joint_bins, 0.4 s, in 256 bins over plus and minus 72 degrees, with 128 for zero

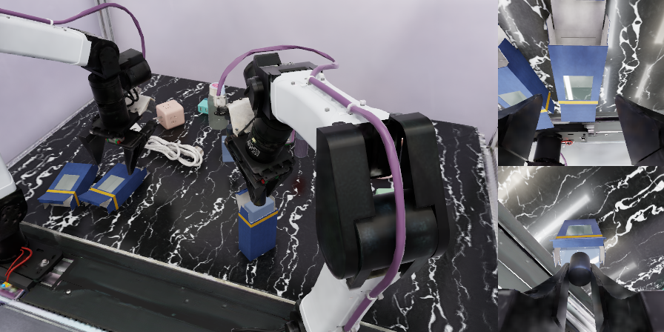R joints 37 76 64 -55 -9 -18, 207 -122 153, 22 36 -91, 85 -53 0, 23. L joints -16 92 64 -59 -1 -17, 245 232 81, 6 1 -100, 2 -100 0, 86. Camera -305 -324 651, 72 31 -63, 40 -92 0

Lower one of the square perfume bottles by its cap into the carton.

128 129 113 142 128 128 52 128 128 128 128 128 128 255
